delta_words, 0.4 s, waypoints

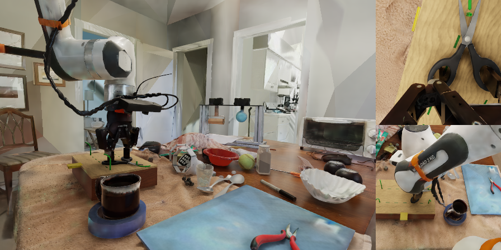R -203 159 572, 1 100 -3, -52 -2 -85, 50. Camera 233, 0 9 100, 100 -3 0

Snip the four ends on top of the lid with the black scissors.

R right 1 up 4 away 1 open 11
